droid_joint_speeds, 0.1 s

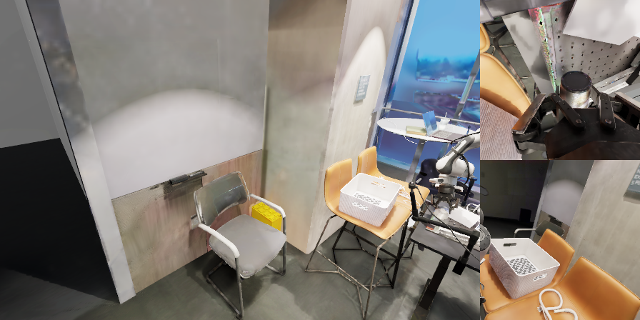R joints -14 3 2 -164 37 141 -130, 253 14 65, -23 44 -87, -96 5 28, 64. Camera 144 1766 990, 69 -58 -42, -64 -76 0

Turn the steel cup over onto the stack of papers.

[0.00, 0.10, 0.06, -0.01, 0.26, 0.08, -0.29, 0.72]
